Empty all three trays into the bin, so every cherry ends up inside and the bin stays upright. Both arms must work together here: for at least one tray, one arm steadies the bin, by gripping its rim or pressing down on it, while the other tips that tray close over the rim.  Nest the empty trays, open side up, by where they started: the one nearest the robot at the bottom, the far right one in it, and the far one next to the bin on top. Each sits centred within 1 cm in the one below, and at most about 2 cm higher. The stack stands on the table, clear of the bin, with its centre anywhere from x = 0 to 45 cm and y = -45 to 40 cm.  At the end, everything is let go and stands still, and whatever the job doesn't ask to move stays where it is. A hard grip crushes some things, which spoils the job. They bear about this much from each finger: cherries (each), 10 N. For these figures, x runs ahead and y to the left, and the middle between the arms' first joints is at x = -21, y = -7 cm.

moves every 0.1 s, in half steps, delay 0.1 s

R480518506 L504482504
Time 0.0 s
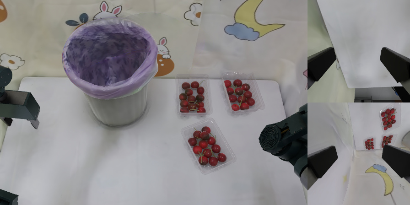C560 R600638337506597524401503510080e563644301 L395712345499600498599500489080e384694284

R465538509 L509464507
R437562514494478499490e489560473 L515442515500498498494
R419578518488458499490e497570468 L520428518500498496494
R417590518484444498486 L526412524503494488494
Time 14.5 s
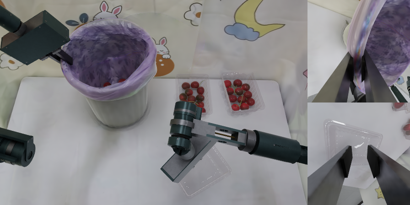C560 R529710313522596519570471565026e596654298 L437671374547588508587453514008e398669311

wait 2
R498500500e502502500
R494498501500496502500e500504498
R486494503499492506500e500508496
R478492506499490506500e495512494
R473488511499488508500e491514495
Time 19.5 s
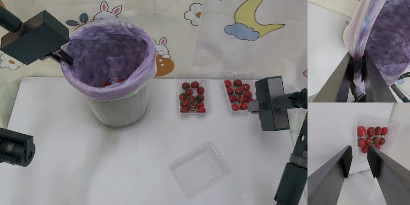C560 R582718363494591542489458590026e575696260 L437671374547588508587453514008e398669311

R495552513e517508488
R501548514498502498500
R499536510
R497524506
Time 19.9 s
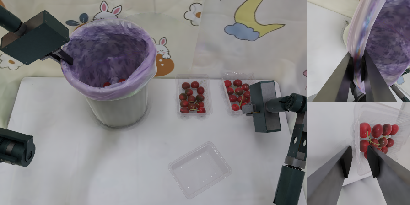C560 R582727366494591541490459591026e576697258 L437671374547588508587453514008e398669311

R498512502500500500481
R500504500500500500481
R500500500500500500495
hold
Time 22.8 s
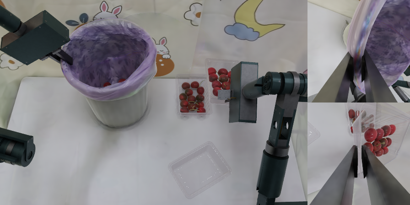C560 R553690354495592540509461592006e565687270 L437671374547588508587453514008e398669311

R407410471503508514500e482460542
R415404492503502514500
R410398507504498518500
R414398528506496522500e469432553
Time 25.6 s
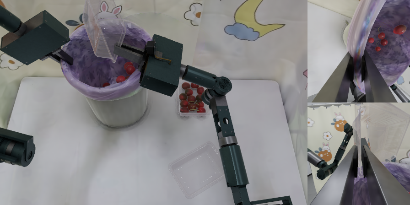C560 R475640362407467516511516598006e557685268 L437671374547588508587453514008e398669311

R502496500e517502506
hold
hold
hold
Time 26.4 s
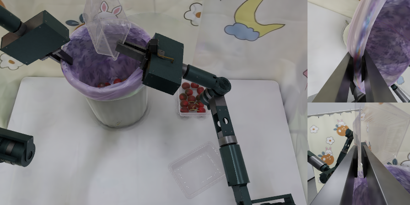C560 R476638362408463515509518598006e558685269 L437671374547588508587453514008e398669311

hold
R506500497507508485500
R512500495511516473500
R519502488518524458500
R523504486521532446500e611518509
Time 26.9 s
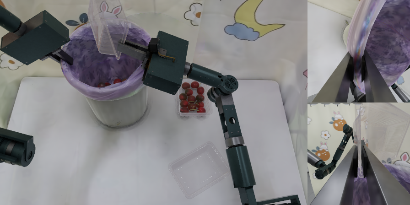C560 R477639362405480524523507597006e567687269 L437671374547588508587453514008e398669311

R532504483518536436500e625504526
R538512480515538430500
R551510485512540433500
R559514484504542433500
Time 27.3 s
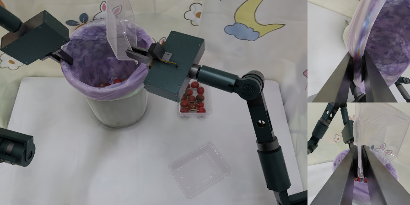C560 R486643359417523550547481586006e583685275 L437671374547588508587453514008e398669311

R571522483496544434500
R574528479492544436500
R566548457486546441500
R558566436481546446500
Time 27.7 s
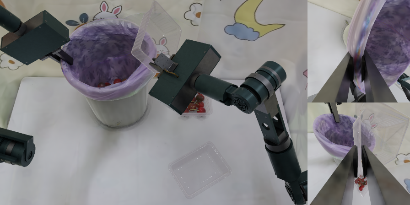C560 R501651355453557568559462572006e584676285 L437671374547588508587453514008e398669311

R542576418479542454500
R532580413480540462500
R523584407479534468500
R521584408477532472500e459500492
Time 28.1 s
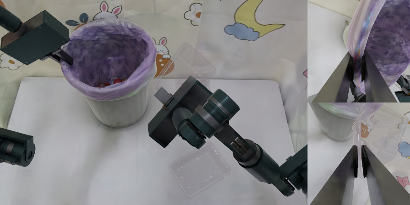C560 R512669335502577563566451557006e573670288 L437671374547588508587453514008e398669311

R519586408476532476500e462508484
R519586408478532476500
R517590406476532478500
R517592408474532482500
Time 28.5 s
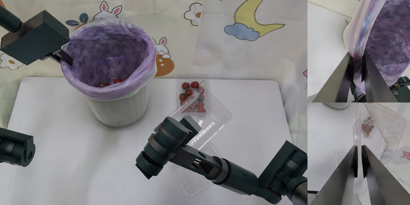C560 R516686317527584547570449550006e566673284 L437671374547588508587453514008e398669311

R514592420477526486500
R513590430479522488500
R508574461487514493500
R501560488496506498500
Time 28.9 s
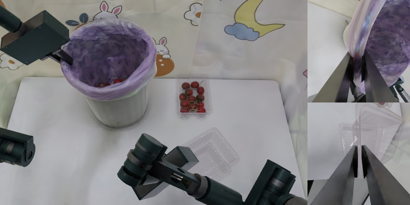C560 R520706301543586526574449544006e562681274 L437671374547588508587453514008e398669311

R500532498
R502510498
hold
hold
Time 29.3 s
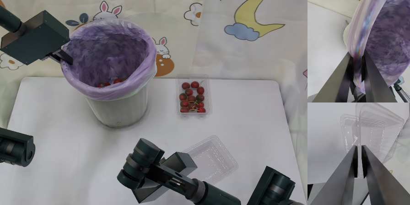C560 R520710301544586525574449544006e562684271 L437671374547588508587453514008e398669311

R496512502504498496500
R492524505505498493500
R494532503505498493500
R498538502505498493500
R500536500
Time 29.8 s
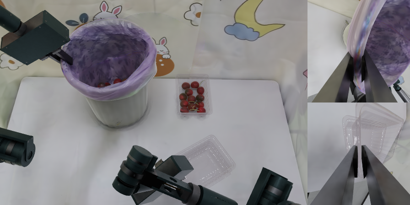C560 R519715302547583529572445542006e562684270 L437671374547588508587453514008e398669311

R502530498
R502524498
R500518500
R500508500
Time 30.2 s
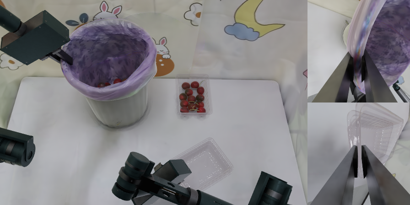C560 R518721302547583530571444542006e563686268 L437671374547588508587453514008e398669311

hold
hold
hold
R500502500500500500520
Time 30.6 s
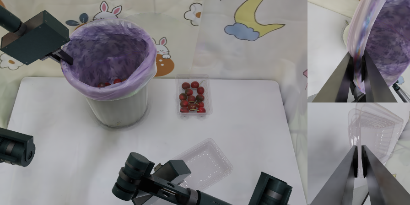C560 R519721302547583530571444542006e563686268 L437671374547588508587453514008e398669311

R500502500500500500520
R500500500500500500506
hold
hold
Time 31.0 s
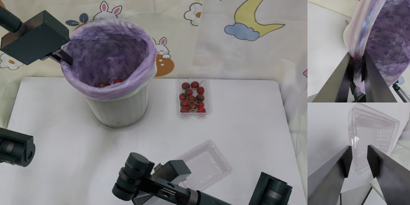C560 R519722302547583530571444542026e562686268 L437671374547588508587453514008e398669311

hold
R487476491
R472452483
R483438514489478509500
R504434546475458514500
R524454558466440519500
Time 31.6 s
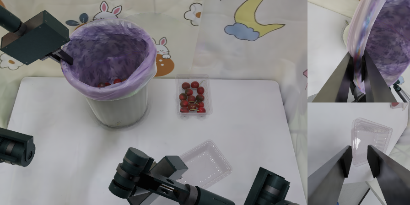C560 R515712303541587529567450555026e563683272 L437671374547588508587453514008e398669311

R528472556458424524500
R535480553464436520500
R533482553471448517500
R519490530485472510500
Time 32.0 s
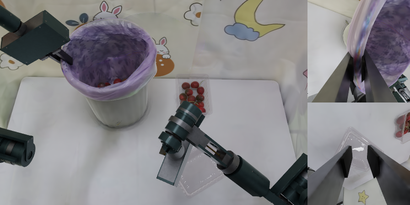C560 R520706314514598517535479591026e577680280 L437671374547588508587453514008e398669311

R509496511
hold
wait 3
R499500506e500502498
R496504522502496504500e499506494
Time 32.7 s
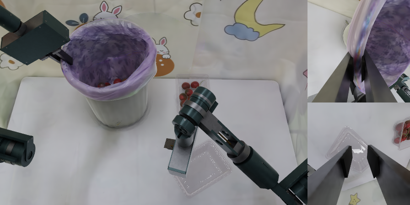C560 R522705317511598514529484594026e581679282 L437671374547588508587453514008e398669311

R492508543505490510500e501512488
R492510561509488511500e500516484
R499512576511486509500e498518480
R508516586515484507500e498522478
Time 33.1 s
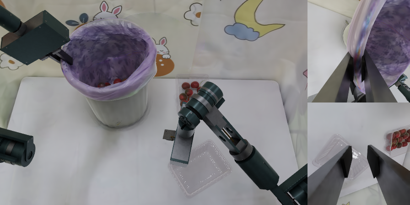C560 R520707330502598521520479596026e581682279 L437671374547588508587453514008e398669311

R521518592517482506500e500524476
R533520591516482502500e502522476
R543520586516486496500e500520476
R548520578516488494500e498518478
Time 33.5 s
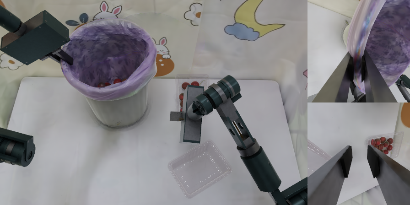C560 R525710348497594533509468594026e581685275 L437671374547588508587453514008e398669311

R546518564513490493500e500516480
R540516544509492493500e501512486
R524510524506494495500e501508490
R511504509e500502496
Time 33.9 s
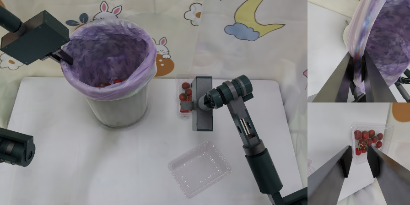C560 R534713360498591541501459591026e581688271 L437671374547588508587453514008e398669311

hold
hold
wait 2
R500514498
R500526496
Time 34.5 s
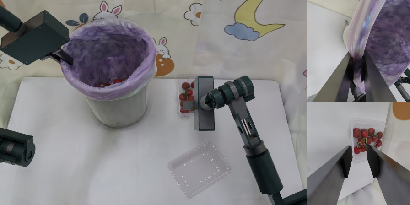C560 R534713361499591542500458591026e581689270 L437671374547588508587453514008e398669311

R502542498498502500500
R500554500
R500554504
R501548510
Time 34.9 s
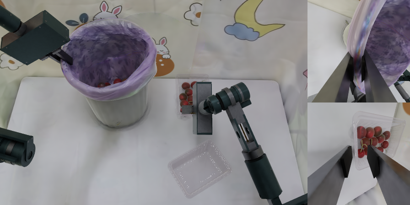C560 R534724361499591541501459591026e581691268 L437671374547588508587453514008e398669311

R501536510
R501524508
R500512504500500500481
R500504500500500500481
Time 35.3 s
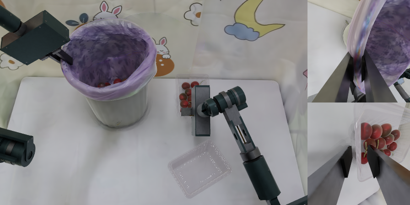C560 R535729363499591541501459591019e581691267 L437671374547588508587453514008e398669311

R500500498500500500495
hold
hold
hold
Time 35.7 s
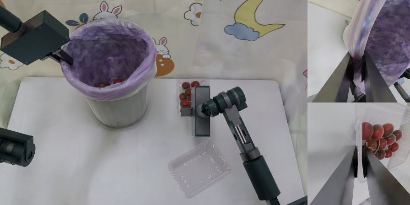C560 R535729363499591541501459591006e581691267 L437671374547588508587453514008e398669311

R502484498
R504466496
R507446493
R509434489
R507440491
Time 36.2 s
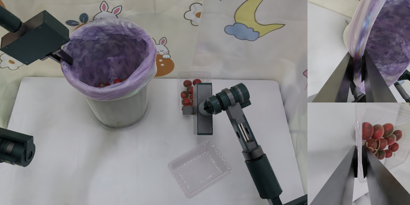C560 R536720361499591540501460591006e582690268 L437671374547588508587453514008e398669311

R505450493
R504472498
R502492502
hold
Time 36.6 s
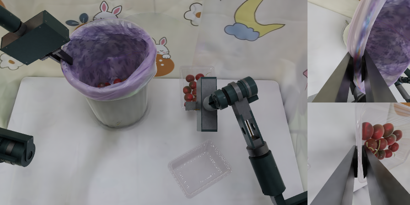C560 R537713360499591541501459591006e582689270 L437671374547588508587453514008e398669311

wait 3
R492474501498500504500
R484448502499502506500
R475412508499502510500
R469390509497502514500
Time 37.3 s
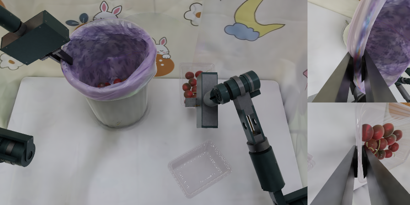C560 R535706360497592539503461592006e580686274 L437671374547588508587453514008e398669311

R463374510500502516500
R459370508500500518500
R452370507500500522500
R450372507500502524500e477432552
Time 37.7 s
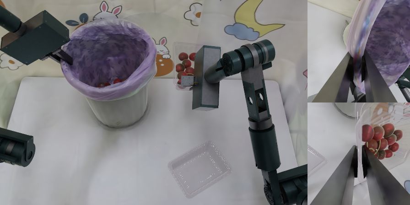C560 R527681361485591538508463592006e572675284 L437671374547588508587453514008e398669311

R444374505501500526500e483432548
R442376506503500528500
R415394498501498536500
R395412496500494542500e467468509
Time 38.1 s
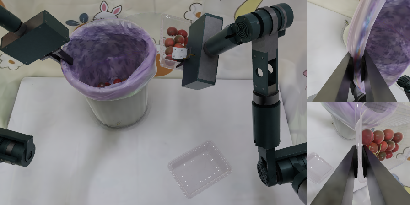C560 R514655362467586538516465592006e565663292 L437671374547588508587453514008e398669311

R379450492500490544500e480494496
R374478490500488542500
R370504485497486549500
R368512483495484557500e477556448
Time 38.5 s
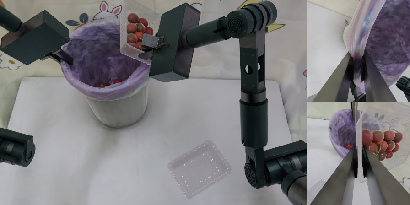C560 R488646360437570535520471594006e558664289 L437671374547588508587453514008e398669311

R400524486492486561500e501570444
R435534490490490561500
R465532495487492555500
R482524496489490551500e516548454
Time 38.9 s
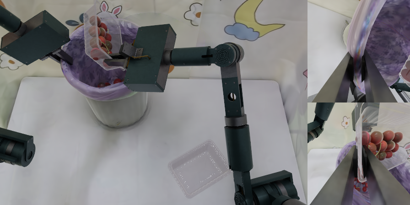C560 R469649358410536524520485597006e554677277 L437671374547588508587453514008e398669311

R496512500491490547500e532538473
R508516501490490539500
R512506503491492535500
R515494505491492535500e513512493
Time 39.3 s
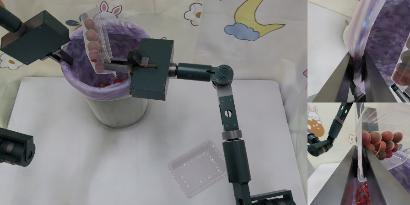C560 R468651358401505516516498599006e556683270 L437671374547588508587453514008e398669311

R517484504489492535500e522508502
R519484506489492533500
R521474506491492533500
R521468508489492533500e505496510
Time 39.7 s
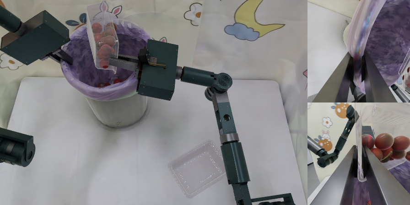C560 R471647359403480510509508599006e557684269 L437671374547588508587453514008e398669311

R519470508489492531500e515498513
R517478506492492525500
R508488503495496513500
hold
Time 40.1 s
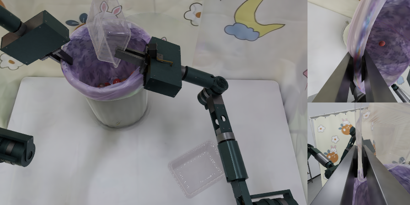C560 R475641360409460507500516599006e557683271 L437671374547588508587453514008e398669311

hold
hold
hold
hold
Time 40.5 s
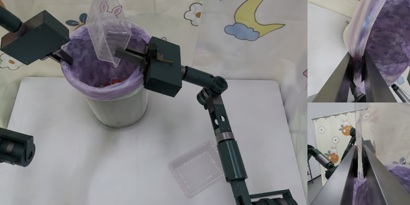C560 R475641360409460507500516599006e557683271 L437671374547588508587453514008e398669311

hold
hold
R499498492505504485500 L500500500498500500516
R498494484507506471500 L500500500498500500516
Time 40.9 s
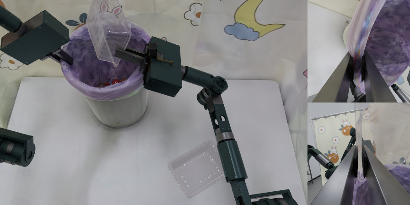C560 R475641359407464508502515599006e560683272 L437671374547588508587453514018e398669311

R497488472511508451500 L500500500500500500530
R495488466512512437500e611496542 L500500500500500500524
R500484460515514430500e621468565 L492484497500500500512e479492508
R504490455515512424500 L482468496500500500506e473482515
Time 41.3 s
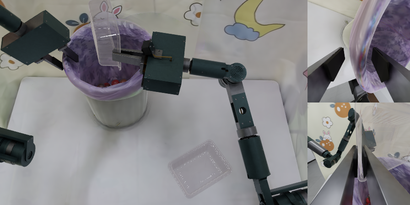C560 R474639354401499513513507599006e573683277 L437671374547588508587452514049e397668311

R517490452511516425500 L466448497500500502513
R529494451509522425500 L459432496500500504511
R549508445507530429500 L447436495501500508514
R564516437504538433500 L439446492499500510510
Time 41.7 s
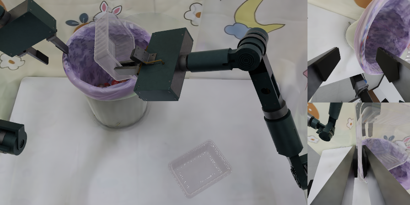C560 R479640343419551528527491596006e586666293 L430660373544589507588455514068e393662315

R574540435498542438500 L447462493499498506508
R576552432497544444500 L461474496500498504505
R568572433493542452500 L480488498
R558582436492538459500 L494496501
